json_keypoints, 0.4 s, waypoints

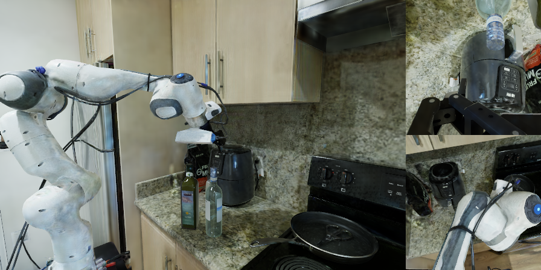R 498 -112 389, 55 25 -80, -45 89 -3, 87. Camera -33 -740 562, 61 78 -13, 79 -62 -1
{"arm": {"points": [431.8, -142.5, 484.6, 522.2, -159.8, 390.7, 473.6, -64.2, 387.6]}}

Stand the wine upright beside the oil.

{"arm": {"points": [432.0, -146.9, 481.6, 517.2, -163.9, 382.8, 468.7, -67.8, 383.1]}}
